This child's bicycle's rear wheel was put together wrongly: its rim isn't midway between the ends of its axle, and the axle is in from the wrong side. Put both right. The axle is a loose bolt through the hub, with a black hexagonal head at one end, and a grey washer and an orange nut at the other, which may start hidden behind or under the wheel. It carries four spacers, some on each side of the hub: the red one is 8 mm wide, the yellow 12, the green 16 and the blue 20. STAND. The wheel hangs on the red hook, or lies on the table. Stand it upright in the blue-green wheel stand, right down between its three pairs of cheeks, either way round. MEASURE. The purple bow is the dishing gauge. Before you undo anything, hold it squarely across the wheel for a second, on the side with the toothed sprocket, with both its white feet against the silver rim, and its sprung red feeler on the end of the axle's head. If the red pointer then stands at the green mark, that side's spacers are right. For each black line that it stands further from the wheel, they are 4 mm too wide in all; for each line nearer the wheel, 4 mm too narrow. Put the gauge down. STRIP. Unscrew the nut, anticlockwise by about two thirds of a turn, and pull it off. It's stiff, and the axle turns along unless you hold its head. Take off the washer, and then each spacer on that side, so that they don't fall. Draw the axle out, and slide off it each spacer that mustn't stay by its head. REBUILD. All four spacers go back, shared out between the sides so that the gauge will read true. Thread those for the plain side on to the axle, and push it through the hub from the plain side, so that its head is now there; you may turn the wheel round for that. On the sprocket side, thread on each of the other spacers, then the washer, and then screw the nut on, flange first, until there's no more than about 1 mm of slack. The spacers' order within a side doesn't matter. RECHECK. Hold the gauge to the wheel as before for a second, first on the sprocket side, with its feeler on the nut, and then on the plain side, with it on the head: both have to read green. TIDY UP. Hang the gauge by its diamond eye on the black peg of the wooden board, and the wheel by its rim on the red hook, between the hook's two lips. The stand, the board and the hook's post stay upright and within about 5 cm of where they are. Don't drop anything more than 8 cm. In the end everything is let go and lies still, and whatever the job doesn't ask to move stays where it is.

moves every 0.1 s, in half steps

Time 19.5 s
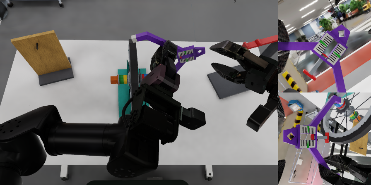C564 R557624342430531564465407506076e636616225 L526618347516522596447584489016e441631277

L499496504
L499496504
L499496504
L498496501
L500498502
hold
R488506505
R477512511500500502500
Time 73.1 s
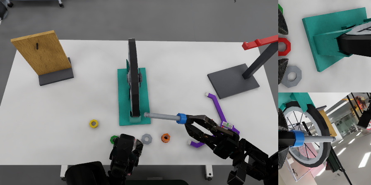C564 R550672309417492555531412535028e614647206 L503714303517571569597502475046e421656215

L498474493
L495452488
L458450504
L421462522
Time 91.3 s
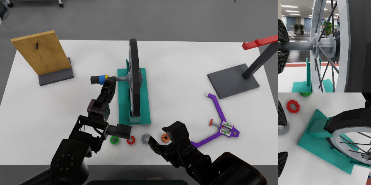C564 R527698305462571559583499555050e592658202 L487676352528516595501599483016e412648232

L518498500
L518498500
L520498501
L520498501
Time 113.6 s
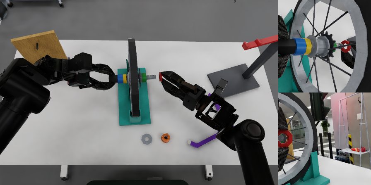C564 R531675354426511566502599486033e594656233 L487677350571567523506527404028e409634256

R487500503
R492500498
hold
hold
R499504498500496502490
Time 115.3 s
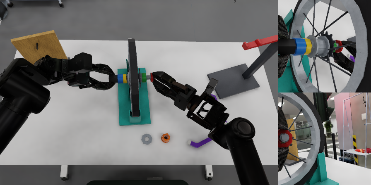C564 R522676353424510564501599486033e592656234 L487677350571567523506527404028e409634256

R482500498
R482500498
R482502498
R484502498e504498501
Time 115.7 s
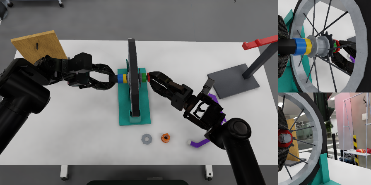C564 R520676353424510564501599486033e591657234 L487677350571567523506527404028e409634256

R488502497e510496502
R495500497
hold
hold
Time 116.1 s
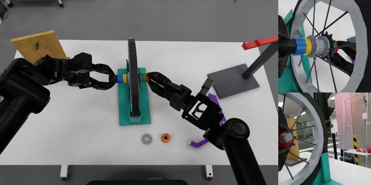C564 R518676353424510564501599486033e592656234 L487677350571567523506527404028e409634256

hold
R498500500500500500518
R498500500500500500518
R500500500500500500516
R502500500500500500507
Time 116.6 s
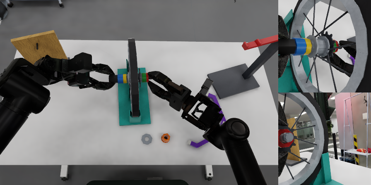C564 R518676353423510564501599486049e593656234 L487677350571567523506527404028e409634256

R522498485
R545496470
R543516441511492474500
R526534420519484447500
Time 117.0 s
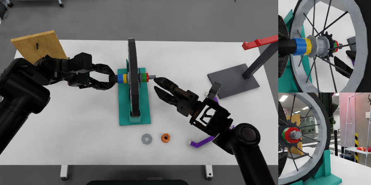C564 R524677347423514562508599489049e598655229 L487677350571567523506527404028e409634256

R505542411526480434500
R495544412530478429500
R488546408528476427505
R489544409528476429505
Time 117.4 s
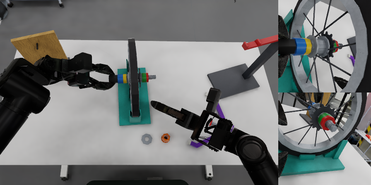C564 R524687328430544556561578515051e609651219 L487677350571567523506527404028e409634256

R488544408528474429505
R486544408528474429500
R484542407527474431500
R482544405527474431500
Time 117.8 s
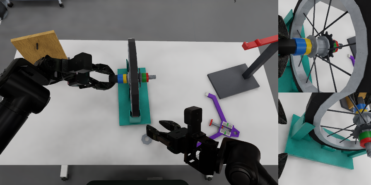C564 R524697311451565558587531539054e614648216 L487677350571567523506527404028e409634256

R481546419524478438500
R478546431521480448500
R481534467511488472500
R482524489501494494500
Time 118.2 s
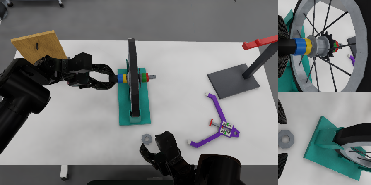C564 R521705300465571561586500551054e612649216 L487677350571567523506527404028e409634256

R498510508
R500506502
hold
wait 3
R499504504500486500500
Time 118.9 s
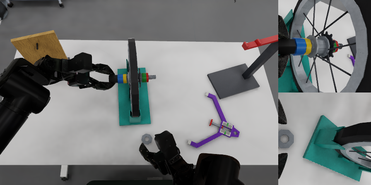C564 R520707300463571560585500553054e612649217 L487677350571567523506527404028e409634256

R497508505500470500500
R505512512502466499500
R504512509502466499500
R504514507501466496500
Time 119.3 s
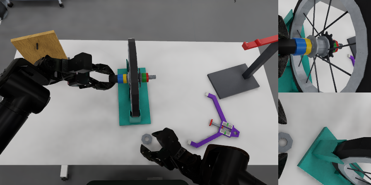C564 R518709301449571549570501572054e618643224 L487677350571567523506527404028e409634256

R504512509501466496500
R503510511502466499500
R504512509502466499500
R504514507500466498500
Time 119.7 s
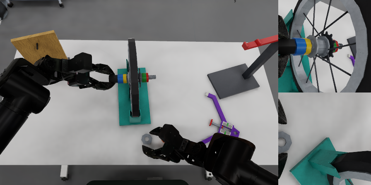C564 R518711301439570537552500586054e621639230 L487677350571567523506527404028e409634256

R504514509500464498500
R503512511500466498500
R503514511500466498500
R502514509502480499500
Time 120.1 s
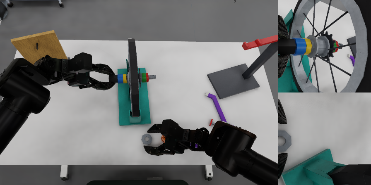C564 R517713302432571519528501596054e621636237 L487677350571567523506527404028e409634256

R504516509
R500512500
R500512500
R500514498
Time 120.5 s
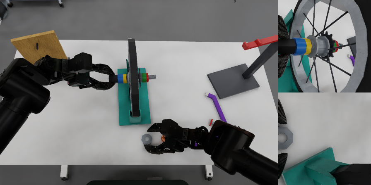C564 R518715303432571519526499597054e620636238 L487677350571567523506527404028e409634256

R501516496
R500508498498500500460
R500500500500500500460
R500500500500500500460
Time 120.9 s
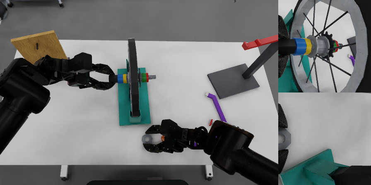C564 R517715303431570518525500597041e620637238 L487677350571567523506527404028e409634256

R502498500500500500460
R502498500500500500460
R502498500500500500460
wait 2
R501468502500502502490
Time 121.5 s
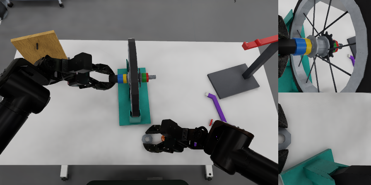C564 R517715303431570518525500597041e620637238 L487677350571567523506527404028e409634256

R503438505498504501490
R512424542480522524490
R519426575460540546490
R540446598450552552490
